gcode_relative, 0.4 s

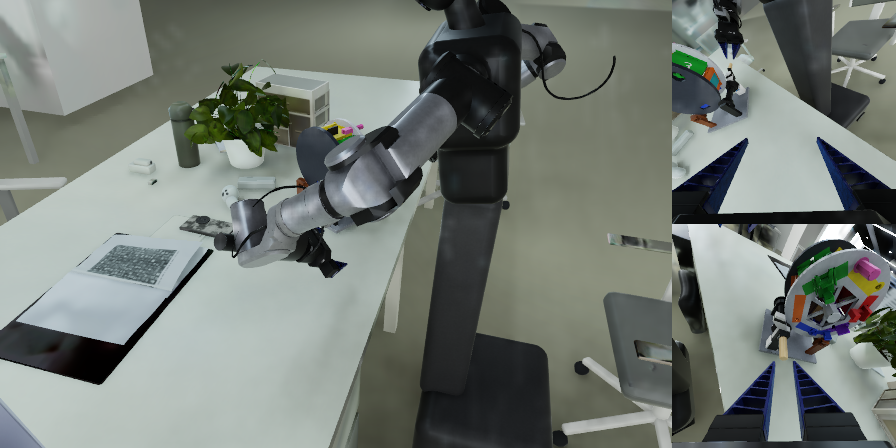R 178 -255 138, 65 64 -42, 75 -43 50, 28. L 239 249 144, -37 -77 -52, -72 59 -37, 102. Camera -52 1177 834, 25 -80 -54, -96 -29 0

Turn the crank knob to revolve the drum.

T1 G91 G1 X-4.2 Y-3.7 Z2.2 A0.0 B0.0 C0.0 S28.4
T2 G91 G1 X0.0 Y0.0 Z0.0 A0.0 B0.0 C0.0 S103.1
